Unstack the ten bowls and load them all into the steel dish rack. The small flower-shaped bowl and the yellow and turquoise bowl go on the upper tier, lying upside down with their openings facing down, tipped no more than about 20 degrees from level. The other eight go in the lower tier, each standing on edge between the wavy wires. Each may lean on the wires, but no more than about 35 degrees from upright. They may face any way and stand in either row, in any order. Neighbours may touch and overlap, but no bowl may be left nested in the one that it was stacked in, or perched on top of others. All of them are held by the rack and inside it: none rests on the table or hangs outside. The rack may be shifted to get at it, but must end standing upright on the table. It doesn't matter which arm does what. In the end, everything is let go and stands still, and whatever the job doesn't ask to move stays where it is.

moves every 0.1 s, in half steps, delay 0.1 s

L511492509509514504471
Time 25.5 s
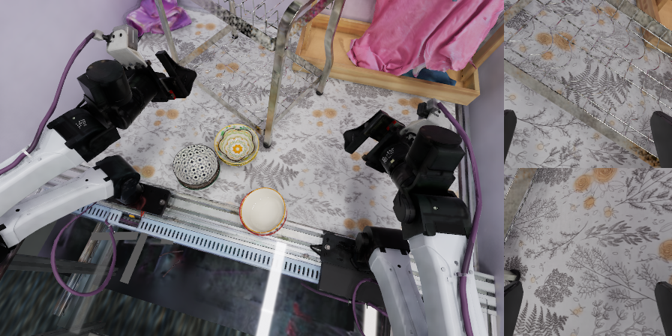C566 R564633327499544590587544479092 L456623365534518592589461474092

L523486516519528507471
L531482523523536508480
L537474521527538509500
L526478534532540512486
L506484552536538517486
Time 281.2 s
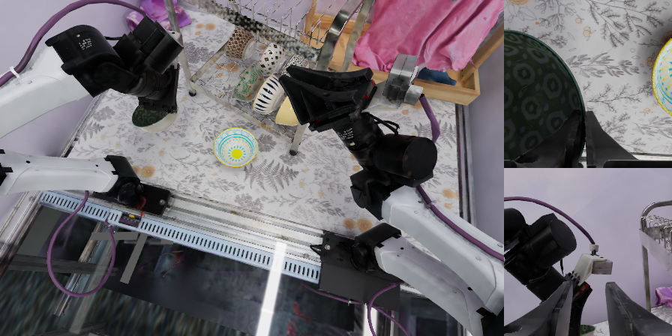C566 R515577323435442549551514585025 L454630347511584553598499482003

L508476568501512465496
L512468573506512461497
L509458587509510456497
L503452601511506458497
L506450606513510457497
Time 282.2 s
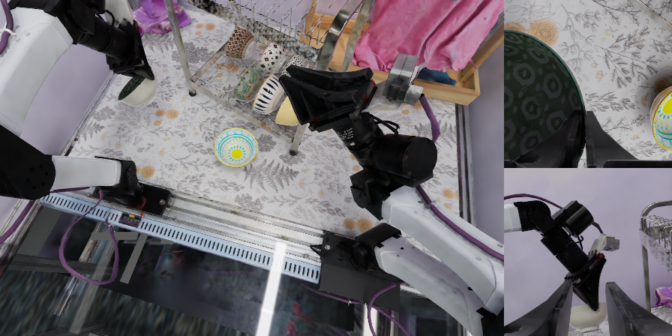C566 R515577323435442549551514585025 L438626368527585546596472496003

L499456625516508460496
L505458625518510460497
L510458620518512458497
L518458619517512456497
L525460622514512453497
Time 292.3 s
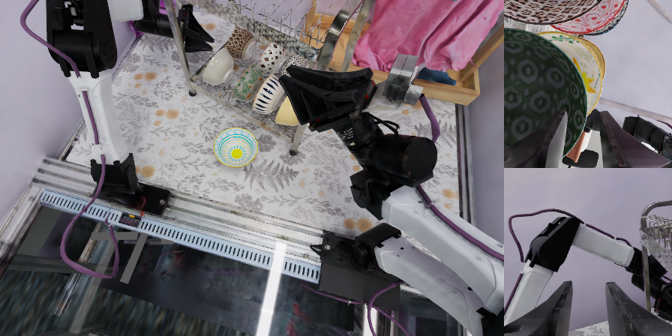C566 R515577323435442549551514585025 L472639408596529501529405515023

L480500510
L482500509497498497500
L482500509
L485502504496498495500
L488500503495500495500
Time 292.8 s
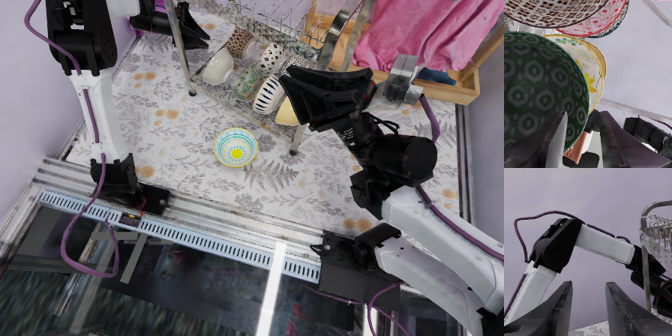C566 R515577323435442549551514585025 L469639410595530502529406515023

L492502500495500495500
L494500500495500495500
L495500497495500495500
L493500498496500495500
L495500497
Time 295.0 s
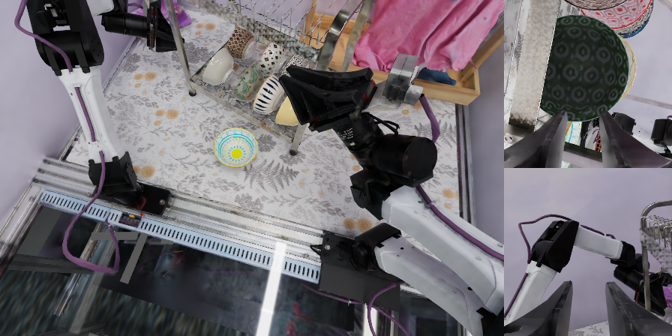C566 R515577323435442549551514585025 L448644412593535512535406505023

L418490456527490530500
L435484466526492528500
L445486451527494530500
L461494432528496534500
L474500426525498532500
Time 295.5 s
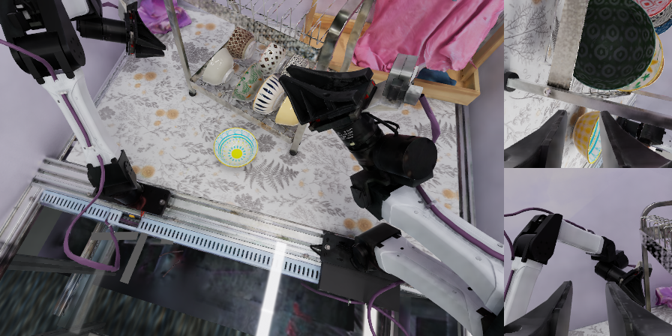C566 R515577323435442549551514585025 L436643405587543522545411498023

L491494428530500533500
L504492432532502533500
L517500425527502532500
L511500449519502526500
L518500454519502526500
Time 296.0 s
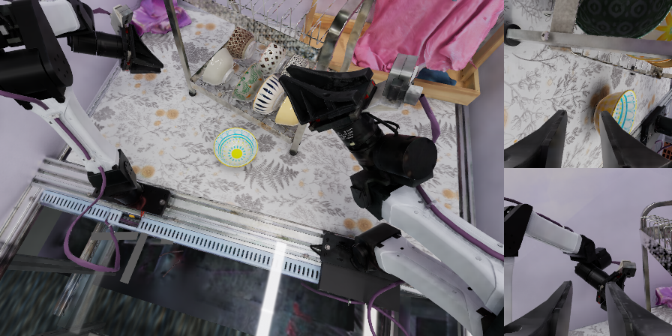C566 R515577323435442549551514585025 L437642388581551528556418487023

L525506448518502526500
L533512425516500527500
L526502443513498523500
L525498454517496522500
L527506455517494524500
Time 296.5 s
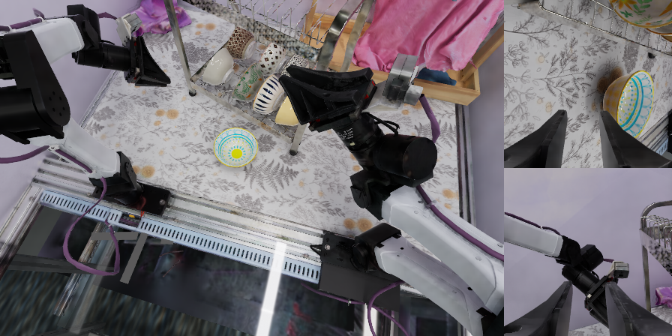C566 R515577323435442549551514585025 L443641376577556530563426476023

L538516436515494525500
L547510435520494528500
L549504445524492529500
L543508459524488529500
L547510468525488524500
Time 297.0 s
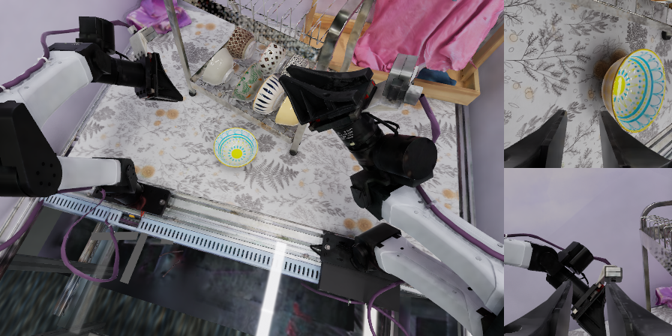C566 R515577323435442549551514585025 L454641361572561533569438463023

L549512476527486522500
L550510484526486520500
L546518487523490515500
L536524494518490512500
L529532498513492509500
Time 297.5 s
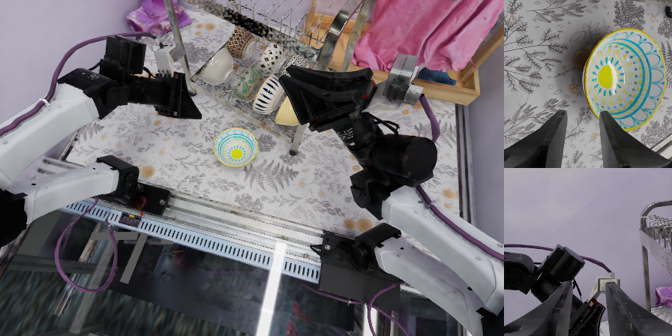C566 R515577323435442549551514585025 L466643349568564535572451450023

L525528499510492506500
L524520504511492503500
L519514509511492501500
L516512512511492501500
L512510515510490499500
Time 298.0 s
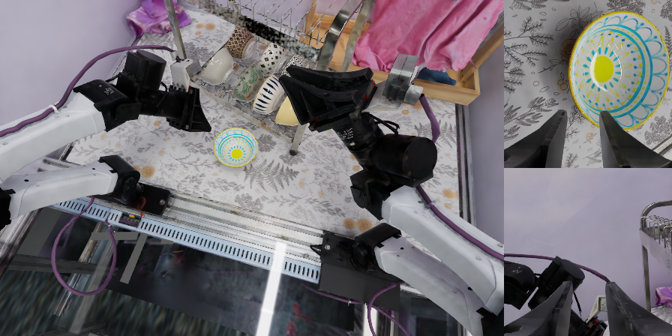C566 R515577323435442549551514585025 L471648345567567533571455445023

L512510513508492500500
L513508511508492500500
L513508511508492500500
L515508508508492500500
L509508512508492500500
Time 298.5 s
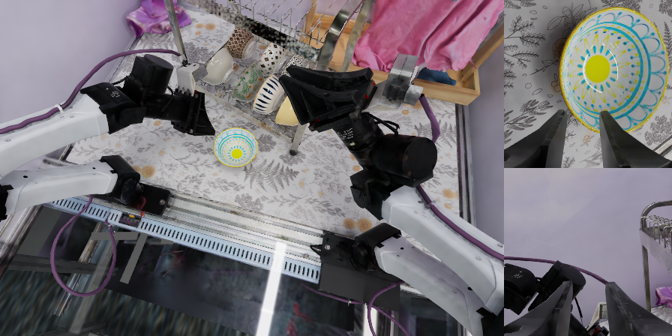C566 R515577323435442549551514585025 L473649343567567531570457443023

L506504515508490498500
L503502520508488498500
L501500520508488498500
L501500520508488498500
L501500518508488498500
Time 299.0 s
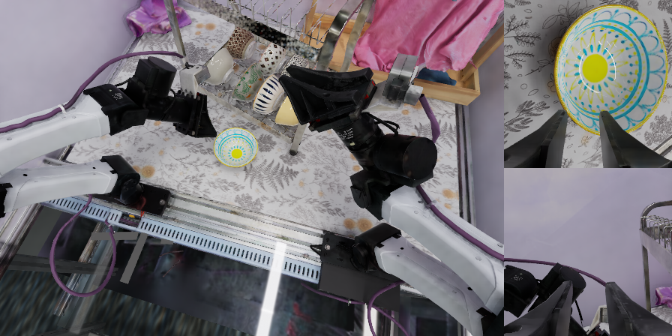C566 R515577323435442549551514585025 L474650342567567531570457442023

L500500516508490498500
L501498512506492498500
L502494508506496498500
L501494504
L500496500
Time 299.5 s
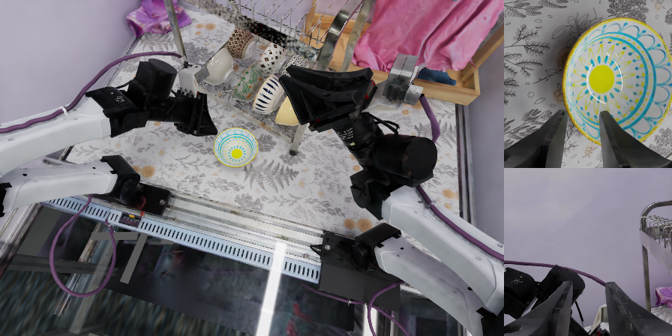C566 R515577323435442549551514585025 L474651344566566536572458444023

hold
hold
L499504498
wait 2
L511506516503502495500
L524510535507502488500
L522532533502500491500
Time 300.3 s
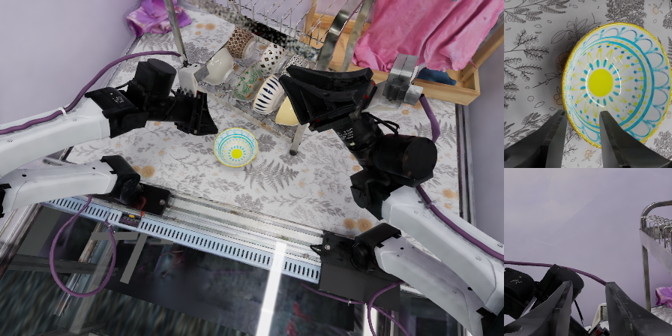C566 R515577323435442549551514585025 L475650345567565537571458444023

L518542526496500495500
L511542516493502498500
L511518511
L509502510500502494500
L508492506502502493500
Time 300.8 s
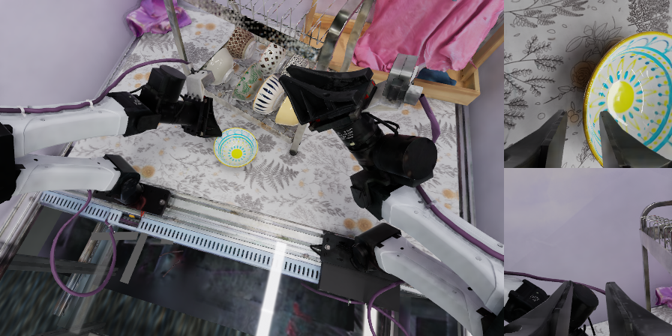C566 R515577323435442549551514585025 L476660348566567535572457446023

L512496507504502493500
L517500508504500493500
L518510505502500493500
L515514502
L513512501
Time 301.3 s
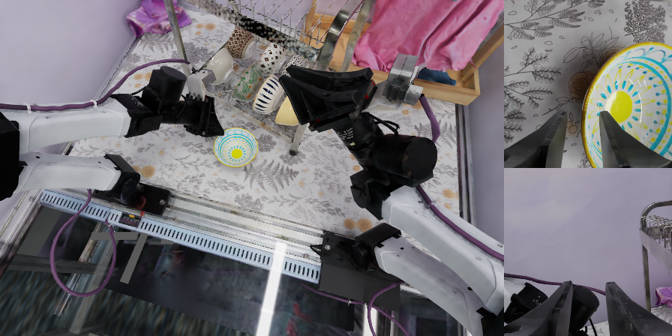C566 R515577323435442549551514585025 L478660349568564536571456445023

L510510499501500498500
L510508497500500500500
L507512496
L504514493
L503512495
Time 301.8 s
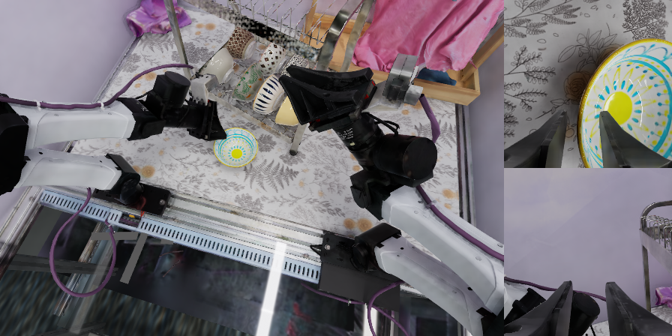C566 R515577323435442549551514585025 L479663348568564535570455445023

L502506499
L503502503
L503500503
hold
hold
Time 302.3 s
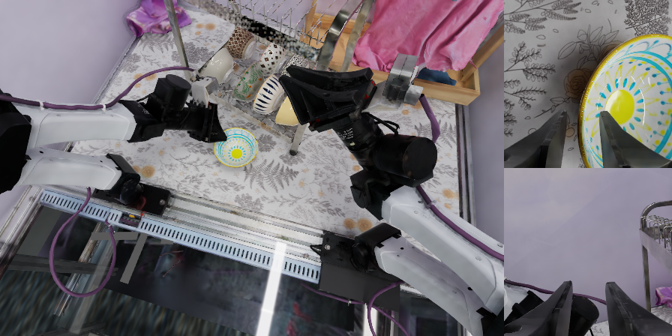C566 R515577323435442549551514585025 L479664347568564535570456445023

hold
L502500499498500501476
L502500499498500501476
L500500500498500501486
hold
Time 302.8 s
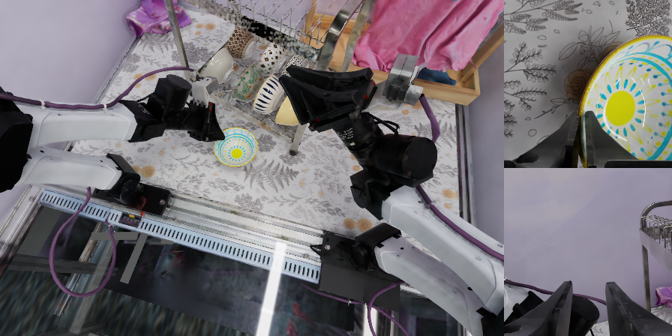C566 R515577323435442549551514585025 L479664347568565535571455445004

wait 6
L498498499499500502496
L495496495495500505496
L490486492493500506496
L487478491494500508496
L494446500501500502496
L506416509507502494496
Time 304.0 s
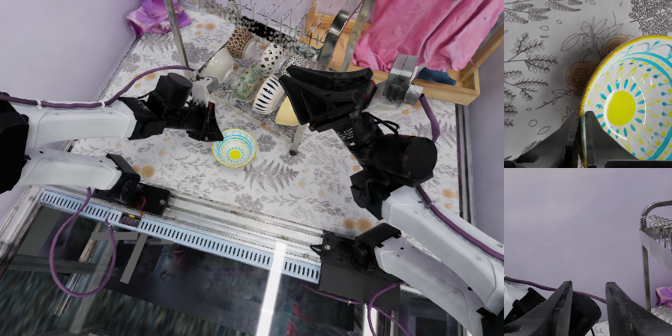C566 R515577323435442549551514585025 L478664346565569533573456448004

L514418515510502491496
L517434516511502489496
L509462510508504492496
L505476505507504494496
L508474508508504492496
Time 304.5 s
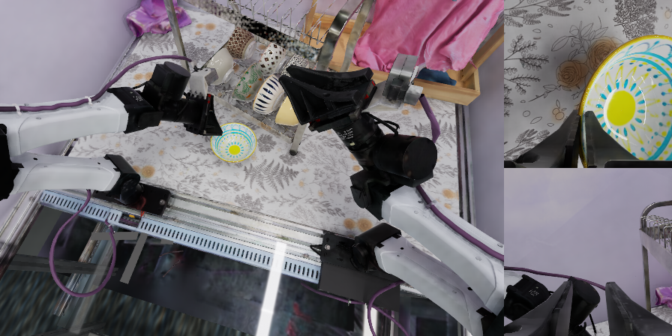C566 R515577323435442549551514585025 L478657347565569533573456448004

L511470509510504491496
L513470509510504491496
L513472509508504492496
L512478507506502492496
L510486506505502495496
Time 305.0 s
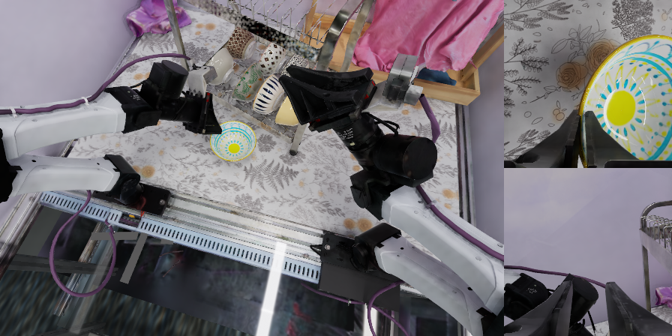C566 R515577323435442549551514585025 L478655347566567534572456446004

L505492503
L502496501
hold
hold
hold
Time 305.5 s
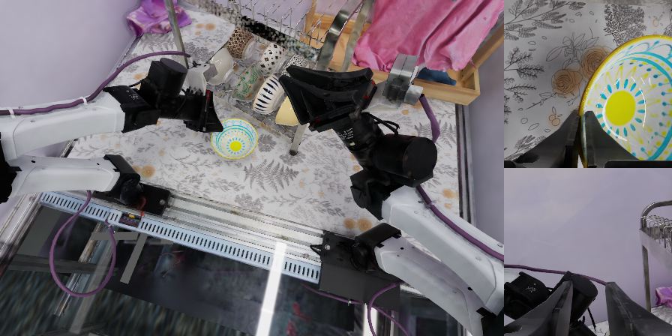C566 R515577323435442549551514585025 L479654348568565535571456445004

hold
hold
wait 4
R499504504488496503513 L505474495500502494496
R499510511475492507513 L512444491501504487496
R499512513469490508510 L516432489502504485496
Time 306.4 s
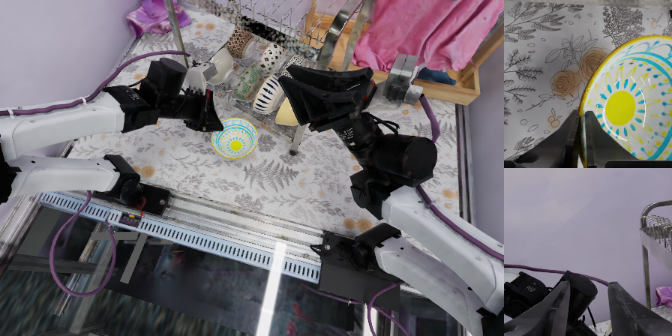C566 R515578323435442549551515585033 L480652348568564535570455444004

R501508512469492508500 L523416492504506478496
R503502512473494507500 L525414491508504475496
R503496512477496508500 L524420489507504473496
R509486510474494511513 L526412489510504468496
R511480509469492515513 L531402492513506463496
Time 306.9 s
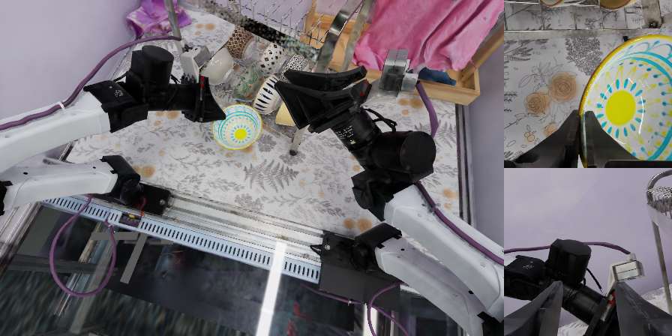C566 R514581324433449554546529584040 L482638348577551538562451439004

R515474508469492515510 L533402493513506463496
R514470505467490517514 L533392493516508460496
R514476505463490516514 L533386491518508460496
R510482506463490516510 L528392490517508462496
R512482505461488517511 L528386488518508460496
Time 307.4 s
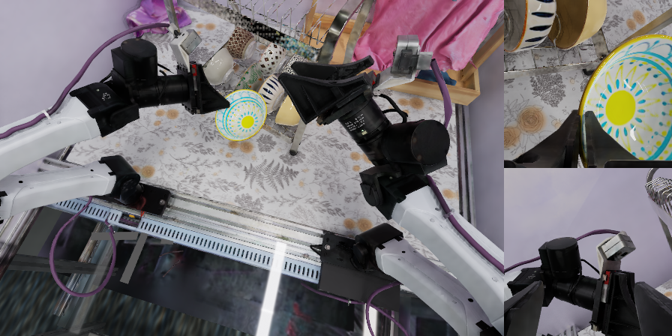C566 R516577325435453560540547579064 L486624346587531539550446432004

R511480503459488517510 L525382487518508458496
R511482503463488516507 L522394488516506460496
R510480499461488517500 L521388484518508460496
R512480497461488517500 L518382483519508457496
R510482499462488514500 L515392486517506462496
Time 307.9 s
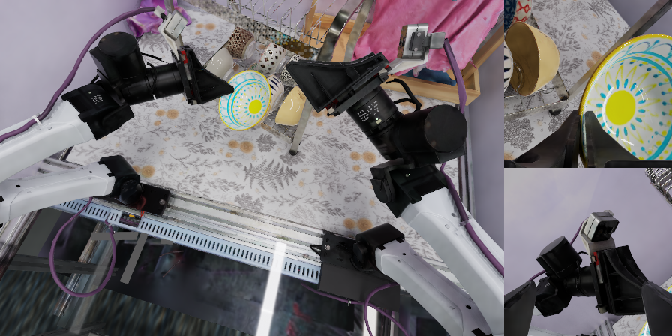C566 R519574326435461566530566569074 L489609345593509537536446424004

R513480494463488516500 L512384484518506458496
R512480492459488517500 L509378481519506457496
R512482491463488516500 L507390481516506460496
R513478488463488516500 L502384479518506458496
R515478486461488517500 L500378477517506456496
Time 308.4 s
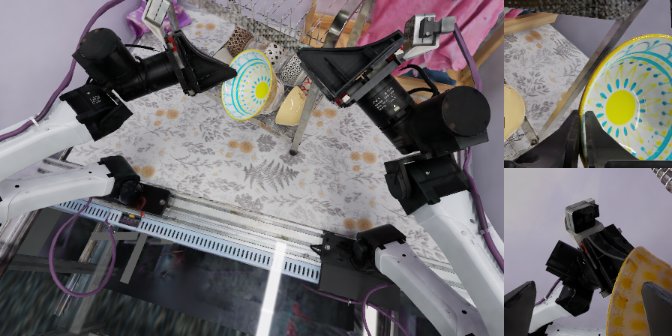C566 R521571326435470570521581554074 L492594342594488532521449417004

R511482487465490516500 L499390480514504461496
R512478482463490516500 L496384478516506458496
R511478480462490519500 L494384477517506456496
R512478484465490516500 L493400483512504461496
R514478482464490518500 L492396477514506459496
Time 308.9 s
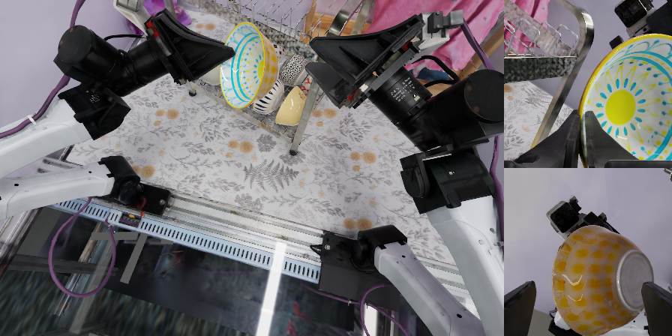C566 R524568325434479572511592537074 L491578337590465524507456410004

R511480480461490517500 L489392476514506459496
R509482481465490516500 L489404482510504462496
R511478478464490518500 L493400483508506462496
R511478480462492519500 L498408486505506465496
R510480483465494516500 L502422493502504470496
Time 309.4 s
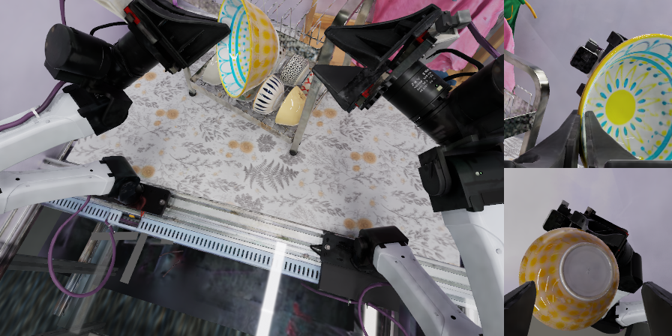C566 R526565323432488573501598518074 L491563332583446513493467406004

R512474482464494518500 L500444500498502478496
R512472482462496521500 L499470511492498486496
R503474489465496518500 L500482515487496491496
R492476494473494514500 L500486516488494493496
R485482498480494510500 L501488518486494494496
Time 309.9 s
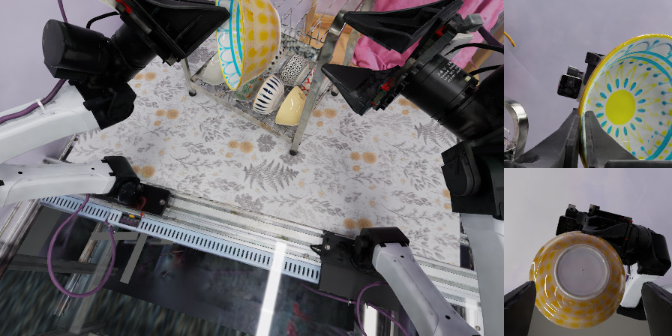C566 R529560320432494573491600500074 L491557330579439507487473405004

R486484502484496509500 L501488518486494494496
R483482498488496508500 L501490518488494495496
R487478497491498506500 L502494516491496496496
R488474501493500506500 L504500514494496500496
R492478502495502505500 L505504509
